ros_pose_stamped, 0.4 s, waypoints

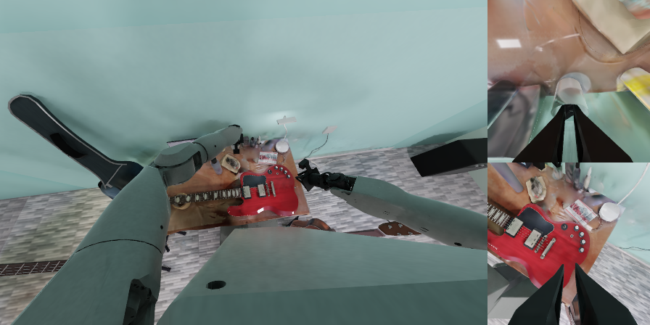R 358 -239 239, 41 32 -85, 61 -80 -1, 18. L 689 87 50, 23 0 -97, -3 100 -1, 13. Base. Head 0 66. Camera 161 64 919, 39 -3 -92, -4 -100 1
right_pose: {position: {x: 0.3577, y: -0.2391, z: 0.2388}, orientation: {x: -0.912, y: -0.307, z: -0.256, w: 0.089}}
right_gripper: {position: 0.0182}
left_pose: {position: {x: 0.6887, y: 0.0870, z: 0.0503}, orientation: {x: -0.016, y: 0.993, z: -0.001, w: 0.116}}
left_gripper: {position: 0.0128}
base: {forward: 0.0000, left: 0.0000, turn_left: 0.000}
head: {pan: 0.000, tilt: 1.145}

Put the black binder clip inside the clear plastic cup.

right_pose: {position: {x: 0.3577, y: -0.2391, z: 0.2389}, orientation: {x: -0.912, y: -0.308, z: -0.256, w: 0.089}}
right_gripper: {position: 0.0180}
left_pose: {position: {x: 0.6872, y: 0.0860, z: 0.0488}, orientation: {x: -0.017, y: 0.993, z: -0.003, w: 0.115}}
left_gripper: {position: 0.0000}
base: {forward: 0.0000, left: 0.0000, turn_left: 0.001}
